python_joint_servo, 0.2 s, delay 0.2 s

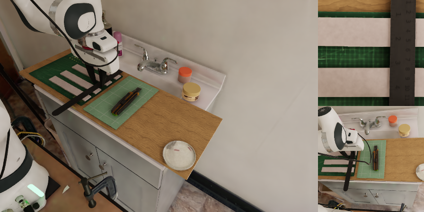R joints -5 -5 17 -155 0 151 60, 389 78 39, 1 0 -100, -3 -100 0, 37. Camera -36 -420 533, 63 34 -70, 53 -85 7
arm.servo_j([-0.093, -0.083, 0.297, -2.711, -0.006, 2.627, 1.044])
arm.gripper.move(0.037)

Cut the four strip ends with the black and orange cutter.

arm.servo_j([-0.091, -0.099, 0.295, -2.699, 0.007, 2.589, 1.029])
